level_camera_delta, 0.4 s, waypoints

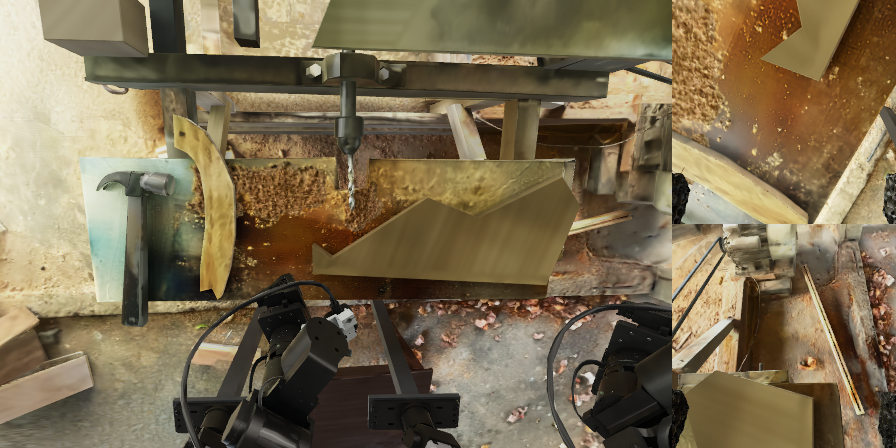R 435 434 -248, 70 71 7, -4 14 -99, 94. L -54 551 -239, -1 97 25, 30 24 -93, 94. Camera 708, 3 98 -19, 100 -3 0

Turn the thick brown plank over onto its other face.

R500500500 L491504478493513506500
